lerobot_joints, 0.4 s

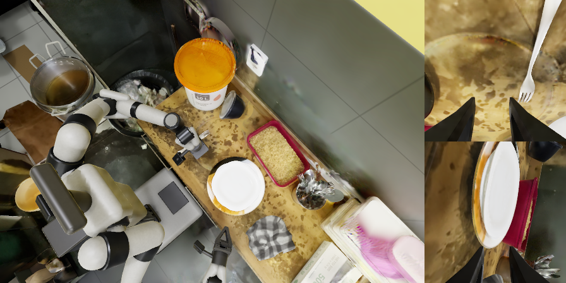R joints 55 34 67 -121 -22 -74 -33, 243 -343 94, 74 53 -41, 34 24 91, 23. L joints -34 35 -50 -123 -51 -30 -94, 375 -6 95, 18 -1 -98, 1 100 -1, 33. Camera 253 -237 1101, 18 21 -96, 77 -63 1
{"right_j1.pos": 54.6, "right_j2.pos": 34.0, "right_j3.pos": 67.4, "right_j4.pos": -120.8, "right_j5.pos": -21.9, "right_j6.pos": -73.8, "right_j7.pos": -33.2, "right_grip.pos": 26, "left_j1.pos": -34.2, "left_j2.pos": 35.2, "left_j3.pos": -50.5, "left_j4.pos": -123.1, "left_j5.pos": -51.4, "left_j6.pos": -30.0, "left_j7.pos": -94.0, "left_grip.pos": 36}

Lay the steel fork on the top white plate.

{"right_j1.pos": 54.6, "right_j2.pos": 34.0, "right_j3.pos": 67.4, "right_j4.pos": -120.8, "right_j5.pos": -21.9, "right_j6.pos": -73.8, "right_j7.pos": -33.2, "right_grip.pos": 26, "left_j1.pos": -35.0, "left_j2.pos": 49.3, "left_j3.pos": -53.3, "left_j4.pos": -128.4, "left_j5.pos": -53.3, "left_j6.pos": -31.4, "left_j7.pos": -83.0, "left_grip.pos": 38}
